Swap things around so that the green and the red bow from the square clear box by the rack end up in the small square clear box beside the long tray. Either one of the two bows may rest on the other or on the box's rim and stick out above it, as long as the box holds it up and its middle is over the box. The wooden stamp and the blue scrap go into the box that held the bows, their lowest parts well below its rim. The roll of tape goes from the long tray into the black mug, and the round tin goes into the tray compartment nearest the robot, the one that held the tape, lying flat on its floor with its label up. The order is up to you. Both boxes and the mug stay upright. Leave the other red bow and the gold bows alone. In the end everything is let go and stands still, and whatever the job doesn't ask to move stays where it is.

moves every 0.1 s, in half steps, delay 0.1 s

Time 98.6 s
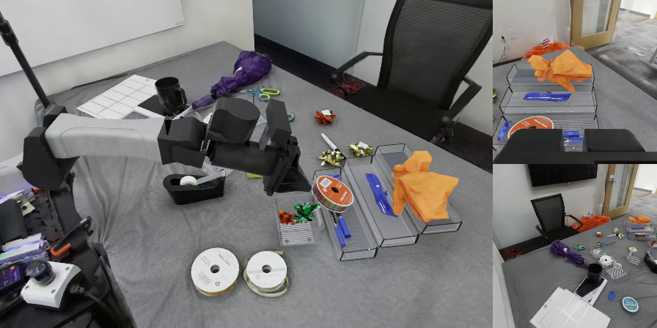C541 R525613357593535503504499400000

R498550502502500510500
R500500500500500500500
R500500500
R500504500
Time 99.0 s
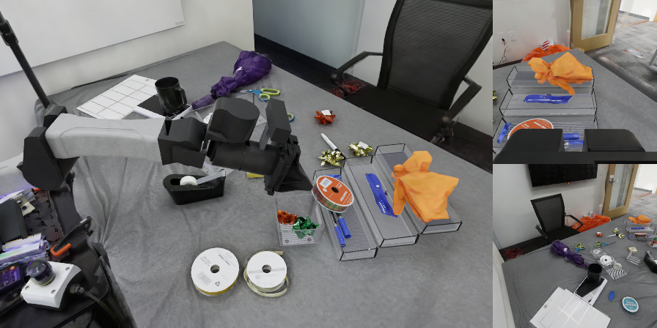C541 R525613357594534503504499400000

R500506500
hold
hold
hold
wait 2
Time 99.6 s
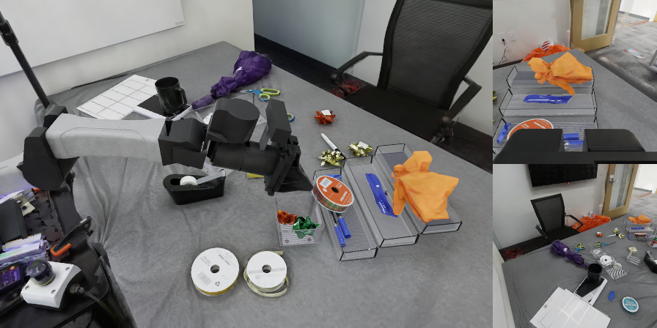C541 R525613357594534503504499400000

hold
hold
R500494500
R502492500
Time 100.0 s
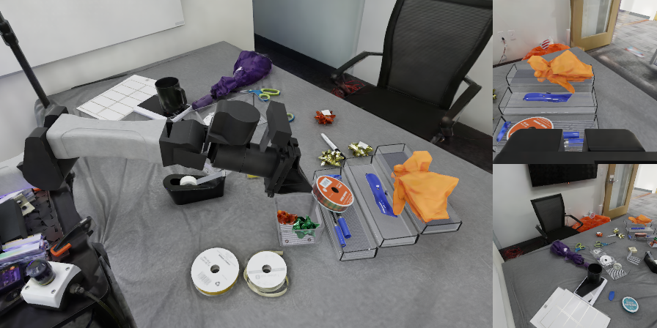C541 R525614357594535503504499400000

R502492500
R502492500
hold
R498512500
R498516500
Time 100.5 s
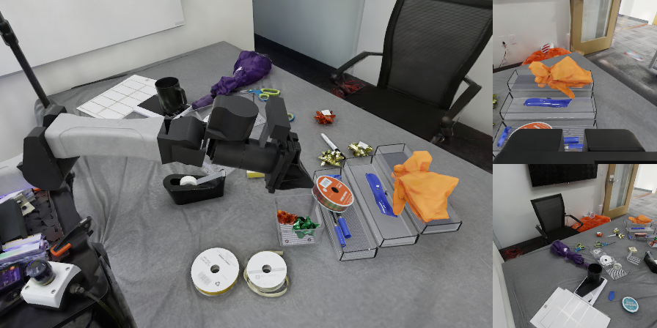C541 R526611357595532503504499400000

R498520500
R498520500
R498522500
R498526500
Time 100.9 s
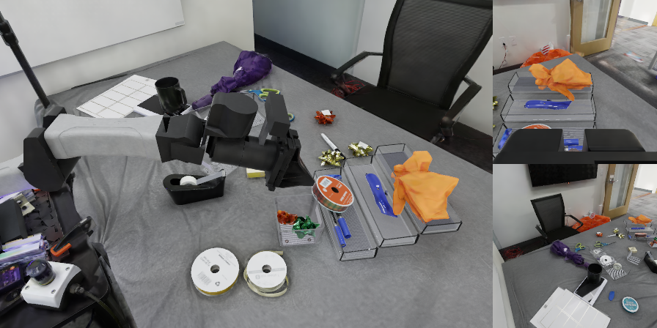C541 R526610357595532503504499400000

R498526500
R498524500
R498514500
hold
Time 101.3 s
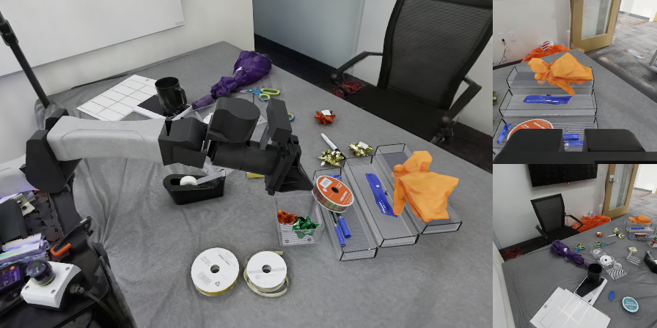C541 R526613357594534503504499400000

hold
R500494500
R502490500
R502484500
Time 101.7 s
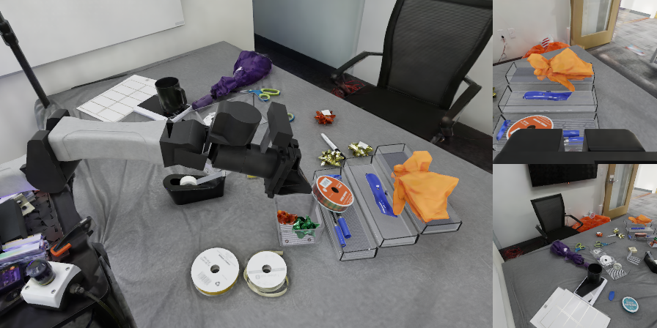C541 R525615357593536503504499400000

R502480500
R502480500
R502478500
R504468500500500492500
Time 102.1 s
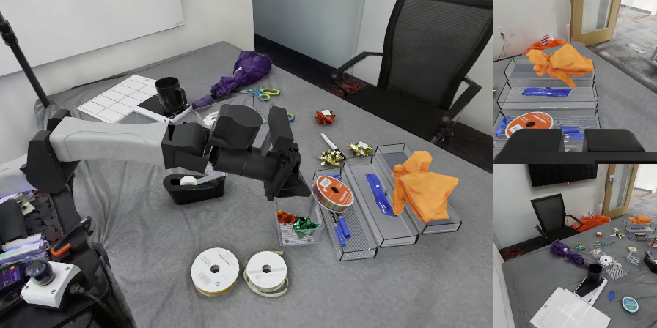C541 R525617357593537503504499400000

R504468500500500492500
R502470500500500494500
R502470500
R502468500
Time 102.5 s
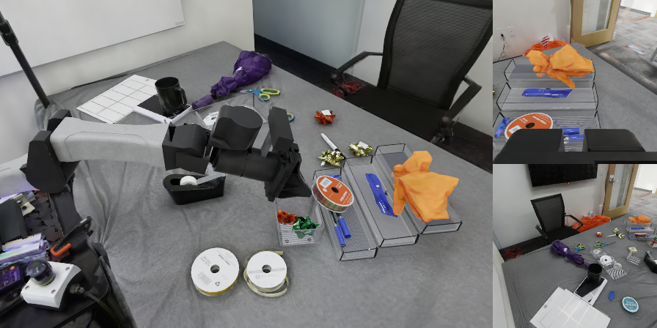C541 R525617357593537503504499400000

R502468500
R500470500
R498482500
R498496500
R498510500
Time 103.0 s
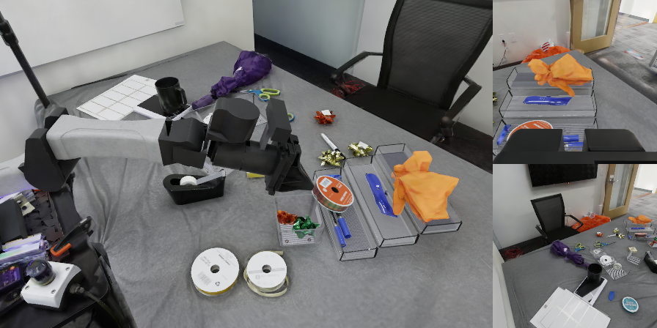C541 R526612357594533503504499400000

R498518500
R498518500
R488468502500500500514
R480418502500500496506
R456424505500502506506
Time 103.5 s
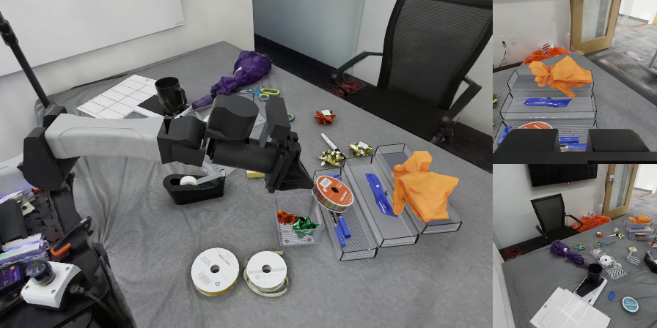C541 R525611357594533503504499400007

R440438507502502516500
R418500510501504534523
R408562512503506548514
R406618512503506558508
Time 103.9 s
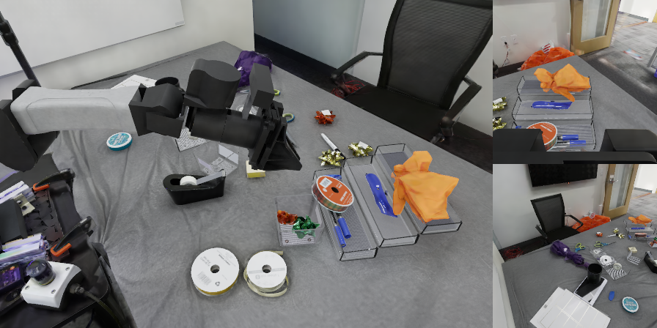C541 R517597357593537503504499400023

R410644508503506562500
R426650508501506556500
R440642509501504548500
R462602509499504530500
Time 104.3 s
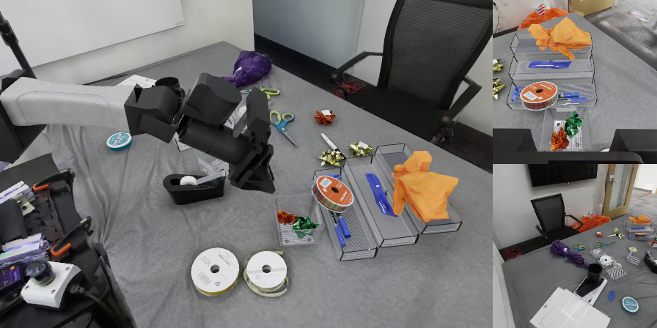C541 R507611357582557502502501400026

R476578511499502522500
R482566512500502518500
R488554512500502514500
R490552512500502512500
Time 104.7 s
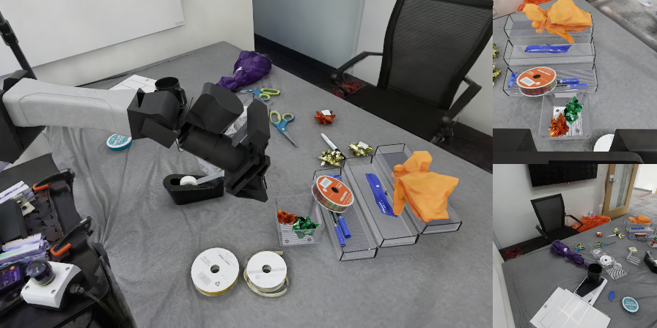C541 R503616357577563501501501400026

R490552512500502512500
R492550510500500510500
R492548506500500510500
R492544500500500510500
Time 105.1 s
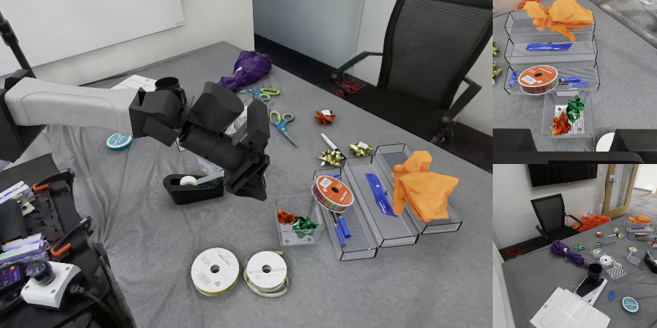C541 R502618359576565501501501400026

R496532496500502506500
R498518496
R500504496
R502496498
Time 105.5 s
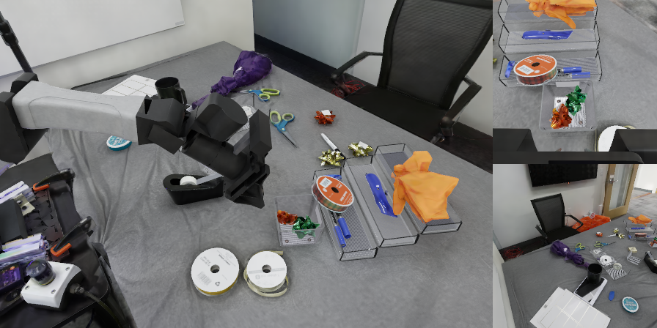C541 R501623359574568501500501400026

R502494498
R502494498
R502494498
R502494500
R502494500
R502494500
R502494500
R502494500
R514496500500500494500
R524500501500500492500
R554506499498504480512
R582512500497506470512
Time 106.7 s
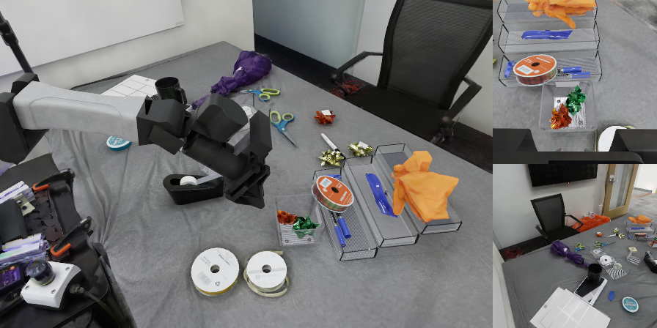C541 R502624359574567501500501400029

R576504498497506472506
R584494502499506464500
R594482504499506458500
R596470506499506454500
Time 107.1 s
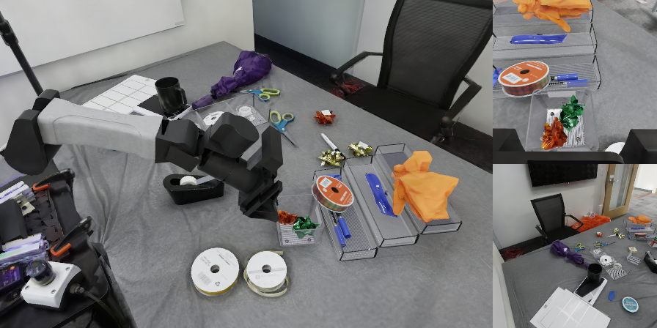C541 R510631357579561497497500400038

R598476508499508450500
R594488508499510448500
R578508508499508456500
R554524507499506468500
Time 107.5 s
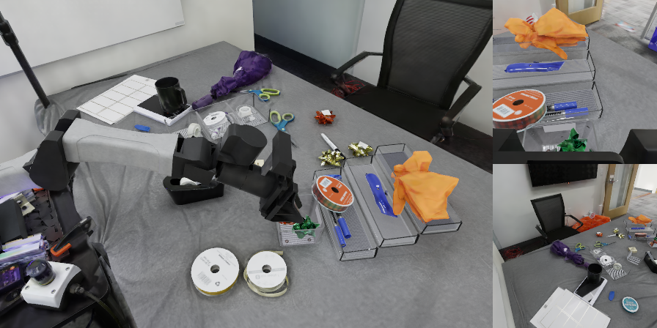C541 R523634358589545493493500400038

R532514505500504480500
R522504503500504486500
R516500504500502490500
R510514506
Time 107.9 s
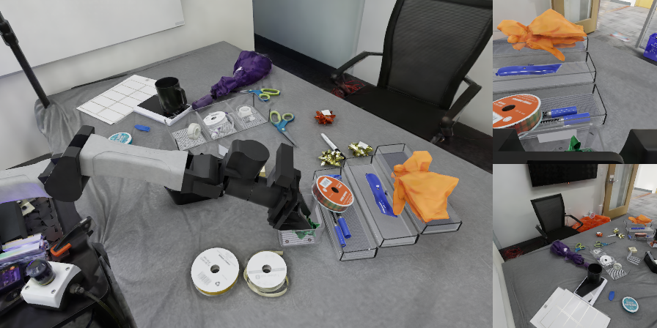C541 R527640358592539491490500401038

R506522508500498498500
R504530508
R502530508
R500532510
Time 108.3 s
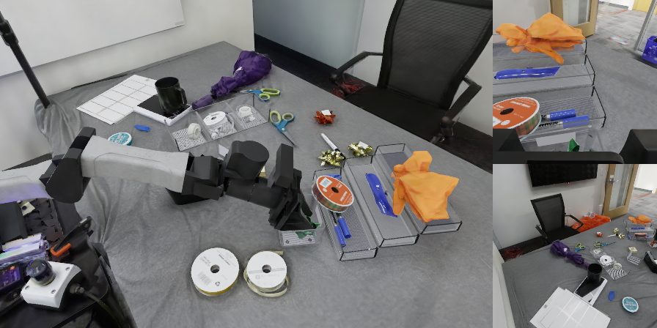C541 R528640357593537490489500401038

R498532510
R494536510502498508500
R488540510502498512500
R482544510502498516500
R478548509504498520500
R472552509503498524500
R472552509503498524500
R472550509503498524495
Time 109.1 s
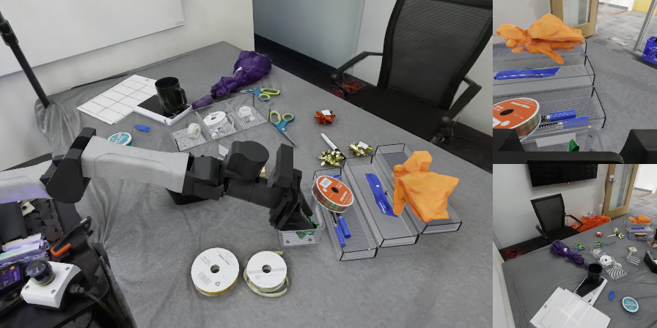C541 R528640357593536490489500401038

R474550509503498524495
R474550509503498524492
R480542510504496518492
R482540510502496516495
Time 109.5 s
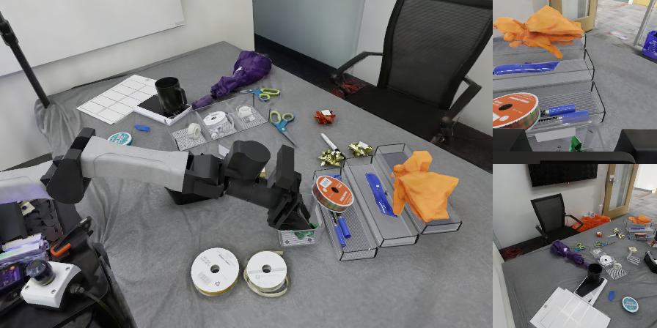C541 R526641357591540489488500401026

R484540508502496514492
R484538506502498512492
R488536506502498510492
R490534506502498510495
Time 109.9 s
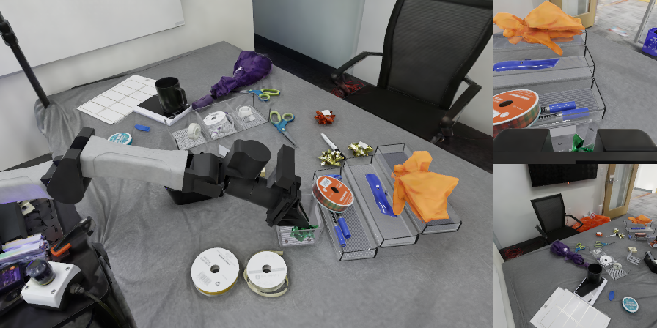C541 R526642358590542490489500401013

R490534500502498510493
R490532502502498508495
R490530504502498508495
R490530504502498508500
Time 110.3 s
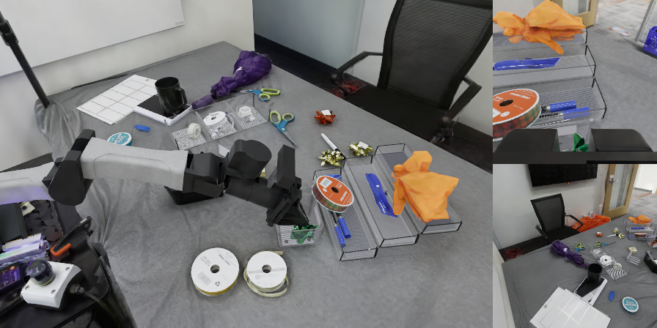C541 R526642358590543490489500401004

R488530504502498508506
R488532504500498508500
R488532504500498508500
R486532504500498510500
